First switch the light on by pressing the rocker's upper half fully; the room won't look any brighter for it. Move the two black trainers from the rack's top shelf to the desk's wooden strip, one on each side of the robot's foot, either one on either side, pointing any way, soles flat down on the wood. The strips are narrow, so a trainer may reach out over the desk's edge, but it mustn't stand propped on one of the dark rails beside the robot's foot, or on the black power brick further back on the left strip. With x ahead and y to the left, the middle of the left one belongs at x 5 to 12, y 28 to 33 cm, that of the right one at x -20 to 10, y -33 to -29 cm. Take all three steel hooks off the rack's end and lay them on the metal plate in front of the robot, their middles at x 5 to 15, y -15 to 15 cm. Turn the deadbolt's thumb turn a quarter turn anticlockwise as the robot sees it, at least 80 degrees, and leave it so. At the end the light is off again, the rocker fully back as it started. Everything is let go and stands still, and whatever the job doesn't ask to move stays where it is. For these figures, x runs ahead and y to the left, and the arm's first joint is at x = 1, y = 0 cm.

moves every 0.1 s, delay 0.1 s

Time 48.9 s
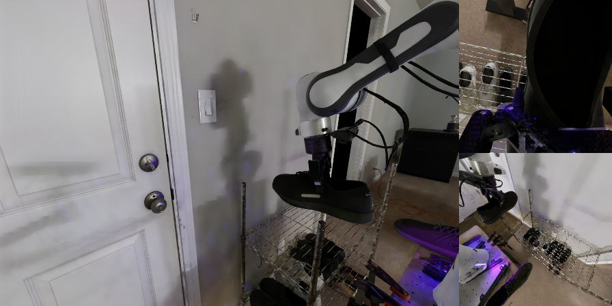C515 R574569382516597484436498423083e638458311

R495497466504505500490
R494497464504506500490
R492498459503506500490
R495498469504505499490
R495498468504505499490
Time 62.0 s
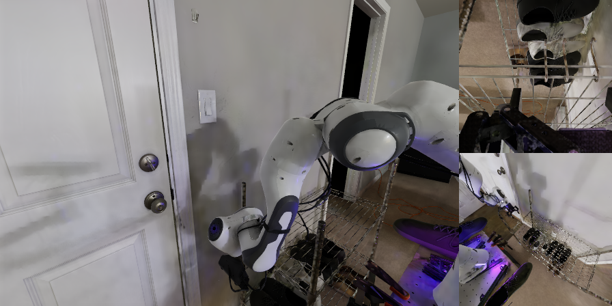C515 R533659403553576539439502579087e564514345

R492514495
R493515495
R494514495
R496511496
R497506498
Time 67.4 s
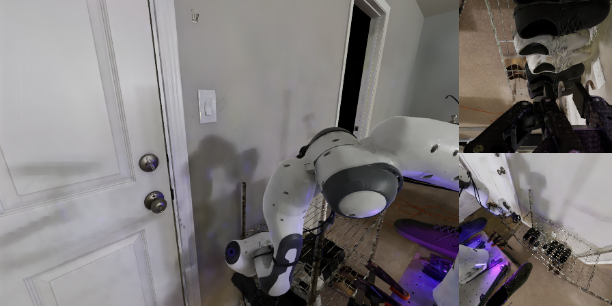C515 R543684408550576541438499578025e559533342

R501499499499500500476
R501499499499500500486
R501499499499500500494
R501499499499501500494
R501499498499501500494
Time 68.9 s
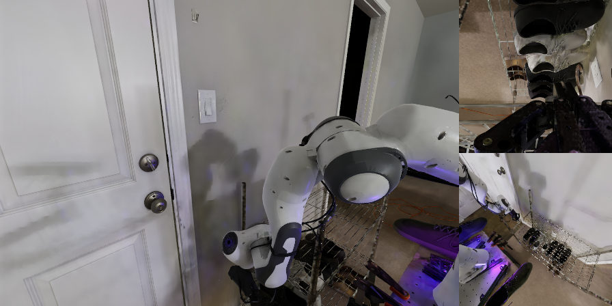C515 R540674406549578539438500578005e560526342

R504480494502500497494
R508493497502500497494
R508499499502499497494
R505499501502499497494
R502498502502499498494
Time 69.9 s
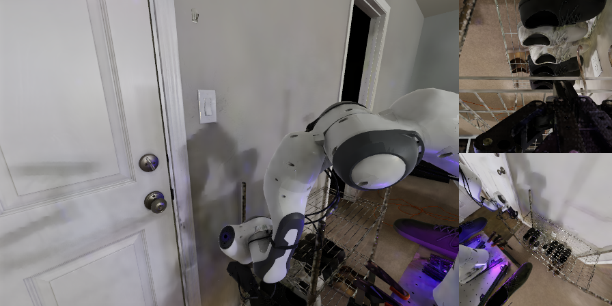C515 R540667403551576540438501578005e561518338

R499503503
R498503502
R498503502
R497502501
R498501501
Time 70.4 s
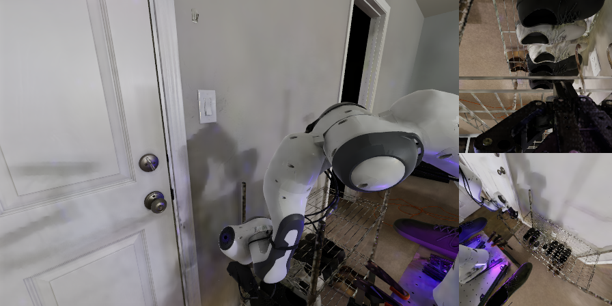C515 R540667404551576541437500578005e561519338

hold
hold
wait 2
R504477508494495504494
R507455516488489507494
R510435522483485510494
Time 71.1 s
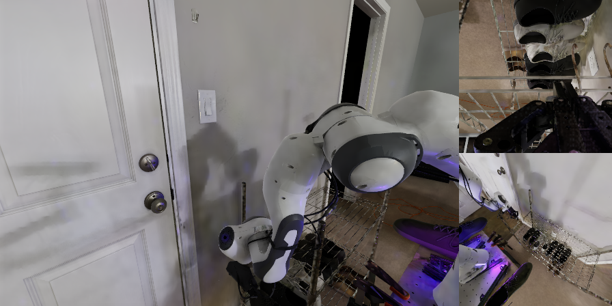C515 R539666406550576542436500577005e562517340

R515420522479483512494
R522416516477482513494
R526417509476481514494
R533426499476480515494
R537434492476479515494
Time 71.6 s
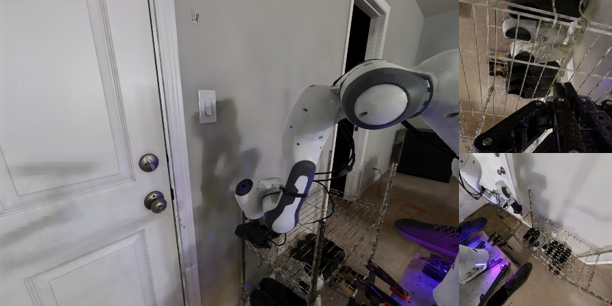C515 R543641421534588533422507562005e576493350

R545444486477479515494
R550450483478479516494
R551460479480481515494
R550468478483483514494
R547473478486484513494
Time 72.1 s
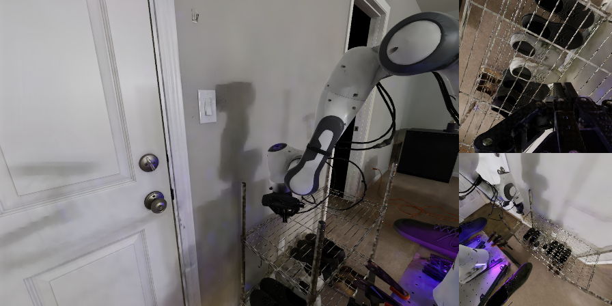C515 R560624423517598513409510540005e601473359

R545478478487485513494
R545479479488485512494
R546480481489486512494
R548480479489486511494
R549480475489486510494
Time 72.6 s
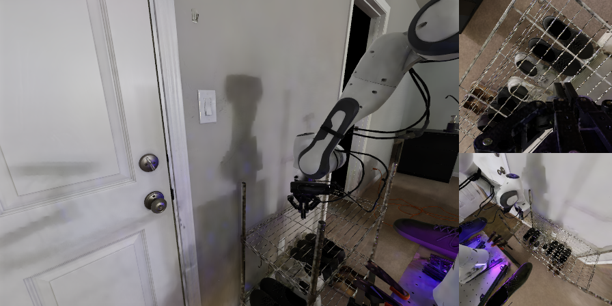C515 R577618419504600496403504523005e617466359

R544481475489487509494
R542482471489486510494
R541484468488486510495
R536486470489487510494
R536488467489487510495
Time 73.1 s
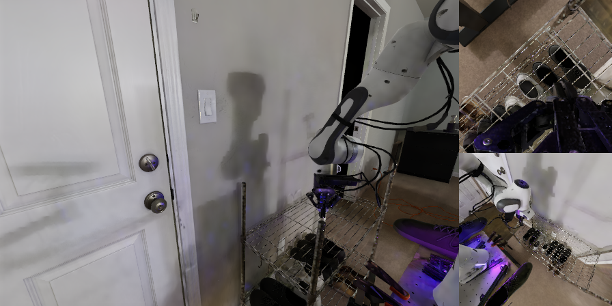C515 R593614413496598480400497506005e626462355

R536489464488487511494
R531491466490489510494
R530492462490489510495
R528493458489488510494
R524494459490489510495
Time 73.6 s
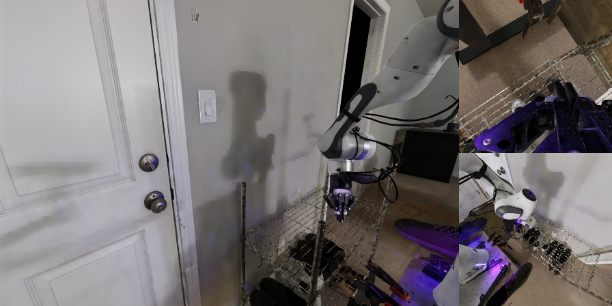C515 R605612403492593463401488491005e630461352

R523496457490489510494
R522497454490489511495
R520498454490489510495
R520499452490489510494
R521499451490489510495
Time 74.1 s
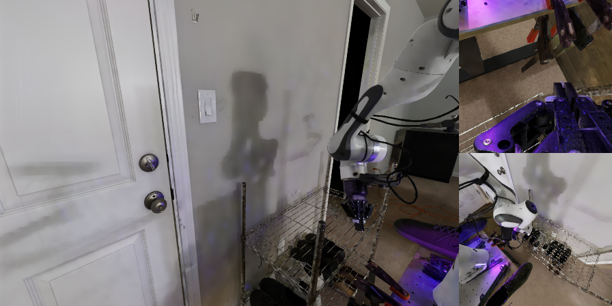C515 R614612388490585447405476479005e632460352

R521500452490489509494
R523501452490488509495
R524502452489488509495
R523503453489488509494
R522506452489489509494
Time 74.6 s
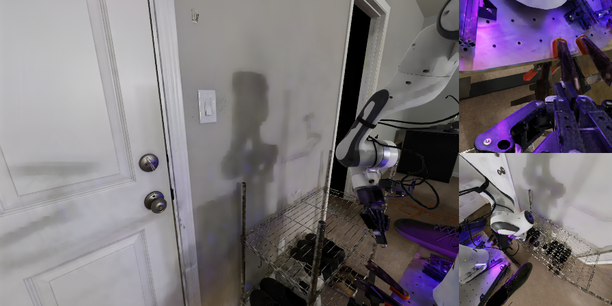C515 R621612372492575434412463469005e633461353

R521508451489489509495
R517508458492491507495
R513512459494494506495
R509517461496496505495
R506515470498497504494
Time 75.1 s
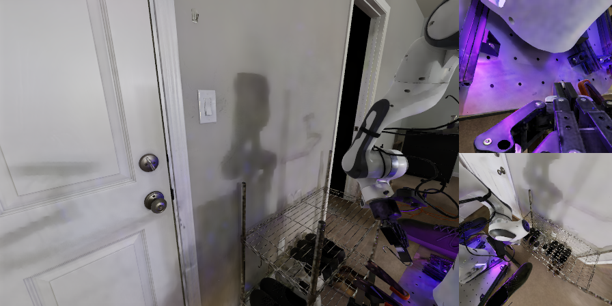C515 R627615357495565424419453465005e633462358

R503519473501499503494
R500521476502500502495
R498522477503501502494
R496517482503501502494
R496516483503501502494
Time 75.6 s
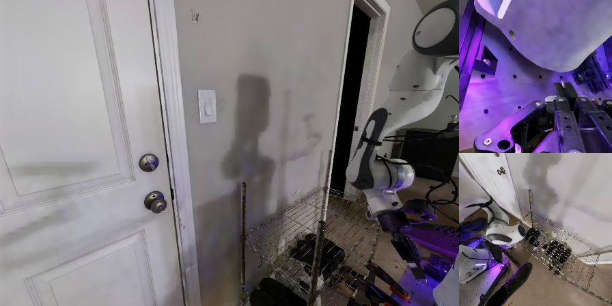C515 R629620348496562422421450465005e631465363

R495514486503501502495
R495514486503501501495
R496513486503501501495
R497513487504501501495
R497512487504501501494
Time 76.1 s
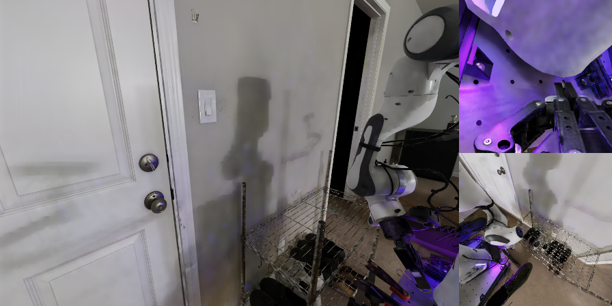C515 R628623344496562421421450465005e629467366

R497512487504501501495
R497510488503501501495
R498508491503501501495
R498507493503501501494
R498506495504501502494
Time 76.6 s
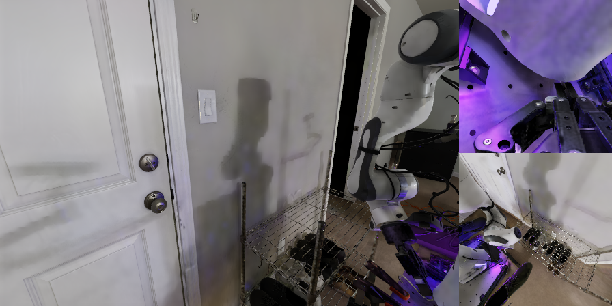C515 R628625342496562421421450465005e628468368

R498505496504501502495
R498505496504501501494
R499503495503501501495
R499501496
hold
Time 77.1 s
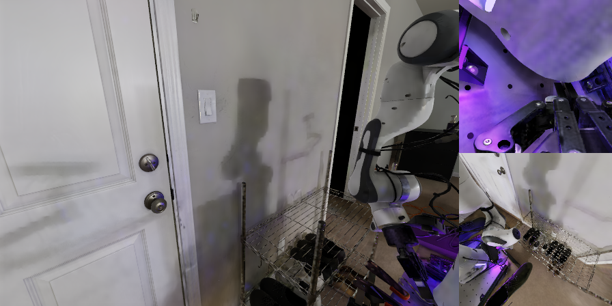C515 R627627341495563423421450464005e628468368

hold
R499499502
R499498502
R499498502
R500498501
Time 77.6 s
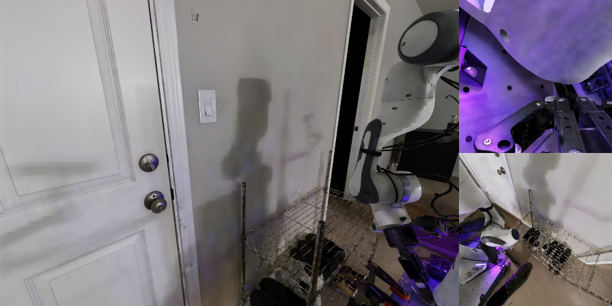C515 R627627341494564423421450464005e628468368

hold
hold
hold
hold
R500500499499500500514
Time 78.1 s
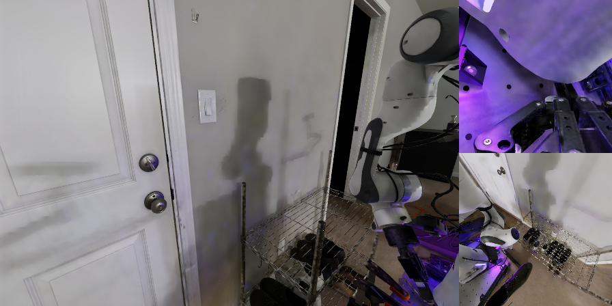C515 R627627341494565424422450463005e628468367

R500500500499500500514
R500500500499500500514
hold
hold
hold
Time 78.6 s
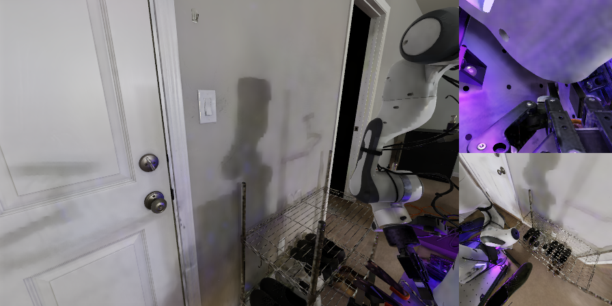C515 R627627341494565424422450463019e628468367

hold
hold
hold
hold
hold
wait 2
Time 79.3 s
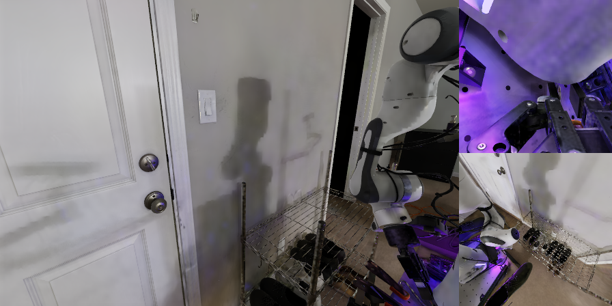C515 R627626340494564424422450464019e628468367

hold
hold
hold
hold
hold
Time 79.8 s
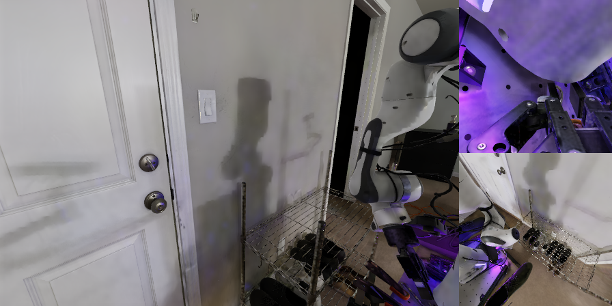C515 R627627341494564423422450464019e628468367

R502485511
R503471522
R503458533
R503450540503501499500
R498455543507504497500
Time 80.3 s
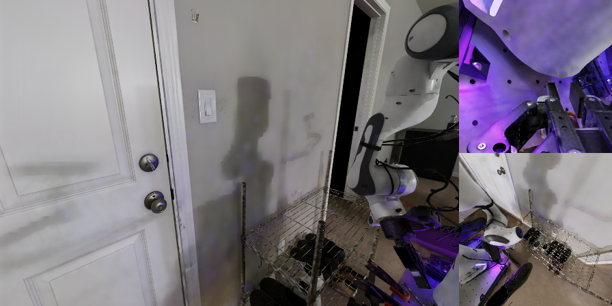C515 R628621346494561421422448465019e630466364

R494463544509507495500
R494474535509507495500
R491483534510508494500
R488491536511510493500
R485494538511511492500
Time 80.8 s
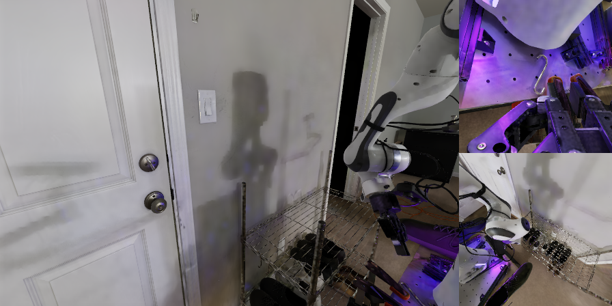C515 R625610361491569428418454466019e635460351

R481497542513512492500
R477499545514513492500
R477501544514513492500
R476501545515514492500
R476501547515514492500
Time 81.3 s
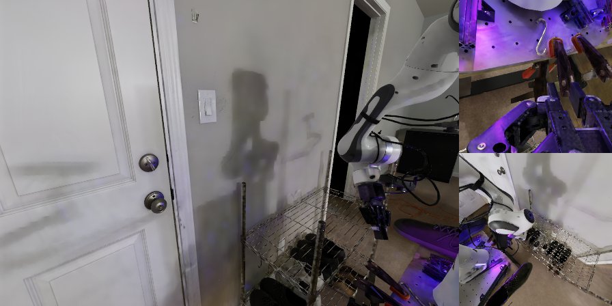C515 R619609376489578438410466473019e635459349

R476500545515513493500
R474500545515514493500
R472501545516514492500
R473501541515514493500
R469502539515514493500
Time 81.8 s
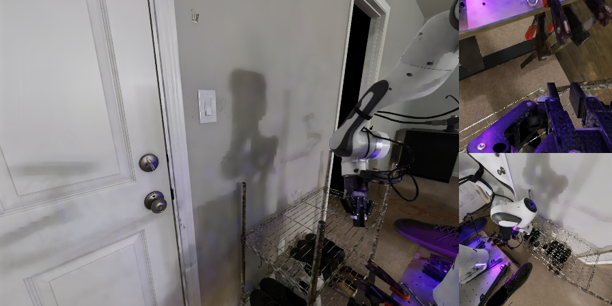C515 R612609392489588453404479483019e633459348

R466504538515515493500
R469505534514513493500
R465507532514514493500
R462509531515515492500
R466510527513513493500
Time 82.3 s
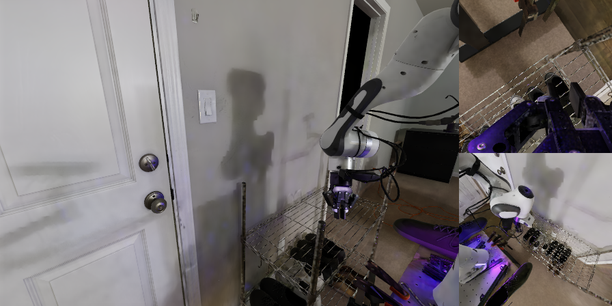C515 R602610405491595470401489496019e631460348

R462511525513513493500
R461513525514513492500
R464512523514512493500
R459514519514512493500
R456514517514512493500
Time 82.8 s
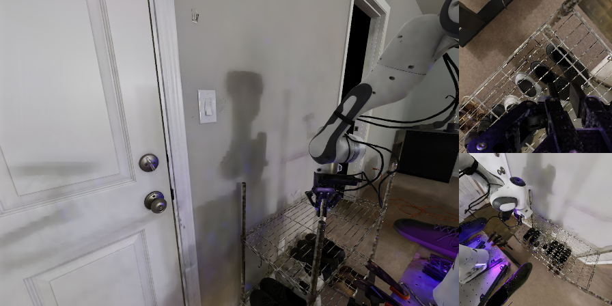C515 R588613412496599485401498511019e625461351

R456514515513512493500
R453515513513512494500
R451516512514512494500
R451516512514512494500
R450519511514513494500
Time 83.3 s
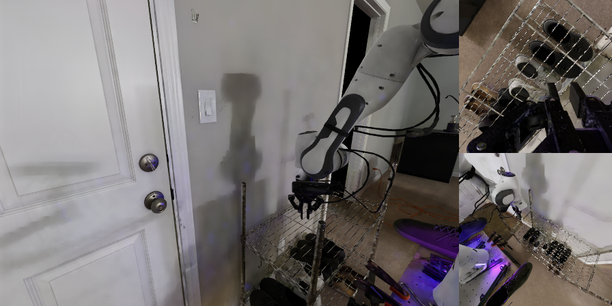C515 R573617416506600500403506525019e616465355

R450521510515513495500
R452521510514512495500
R454526507514512495500
R454530506514512495500
R459529505513511495500
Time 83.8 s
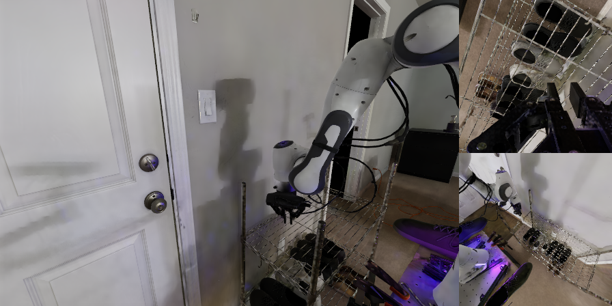C515 R557623417516598514410509542019e601472355

R462534503513511494500
R466537501513511493500
R469536500513510493500
R471539498513510493500
R473542497513510493500
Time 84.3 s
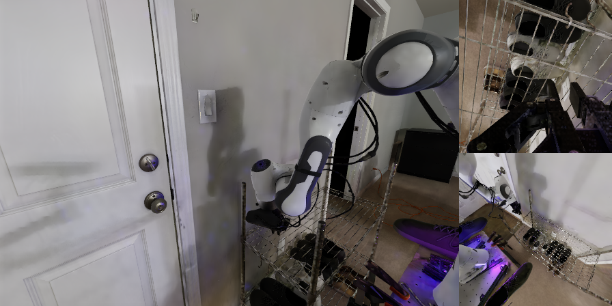C515 R546635416526593524418508556019e584484351

R475544496513510493500
R477546496513510493505
R478548495513510494505
R479549494513510494500
R482538495510508496500
